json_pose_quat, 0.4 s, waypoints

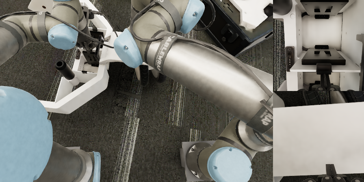R 450 -51 383, 0 0 -100, -18 -98 0, 0. L 514 190 282, 0 0 -100, -16 -99 0, 0. Camera 81 -8 945, 31 -3 -95, -4 -100 2
{"right": {"position": [0.450, -0.051, 0.383], "rotation": [0.002, 0.996, -0.089, -0.001], "gripper": 0.000}, "left": {"position": [0.514, 0.190, 0.282], "rotation": [0.001, -0.997, 0.080, -0.002], "gripper": 0.000}}

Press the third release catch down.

{"left": {"position": [0.514, 0.190, 0.277], "rotation": [0.001, -0.997, 0.079, -0.002]}}
